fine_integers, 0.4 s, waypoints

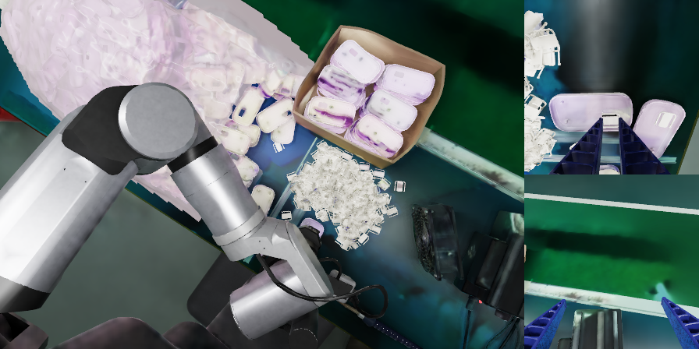R 442 -322 244, 80 20 -57, 26 -97 2, 103. L 164 24 17, 1 0 -100, -99 -11 -1, 19. Camera 318 46 754, -10 17 -98, 57 -80 -19
44214,-32188,24365,-26694,-3680,-13995,10340,16439,2376,1714,-23406,20922,-102,1898

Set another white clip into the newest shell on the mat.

44214,-32188,24365,-26694,-3680,-13995,10340,16439,2376,1314,-23419,20928,-74,1242
